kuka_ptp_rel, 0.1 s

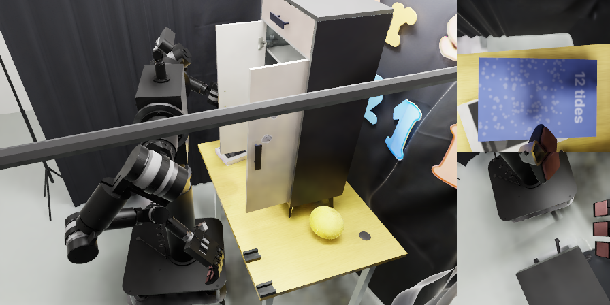R joints 51 -79 -106 -116 141 -42 -125, 157 -385 171, 33 69 -65, 7 -70 -71, 94, tips -32 88 163, 13 187 208, 9 213 185, 11 232 154. L joints 58 25 144 95 4 -33 99, 477 602 144, 40 -73 -55, -45 -68 58, 117, tips -32 -92 163, 54 -218 212, 49 -243 186, 46 -261 153. Torso joints 54. Base. Camera 232 -1326 1475, 6 78 -62, 100 -7 0

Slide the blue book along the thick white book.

L: PTP_REL {A1 0.95, A2 1.17, A3 0.04, A4 -1.76, A5 2.94, A6 0.99, A7 -2.17}
L: GRIP(117.0)
